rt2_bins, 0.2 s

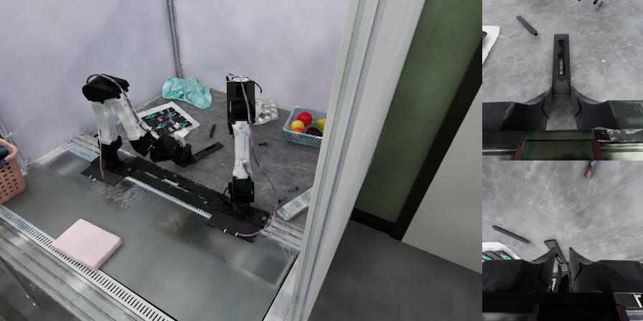R 348 -102 80, 11 2 -99, -61 -79 -9, 29. L 177 28 20, 87 -32 -38, -35 -94 -1, 44. Camera -712 -644 902, 70 33 -64, 43 -90 0

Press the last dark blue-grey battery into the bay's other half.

0 142 109 126 130 134 117 166 128 128 128 128 128 128 255
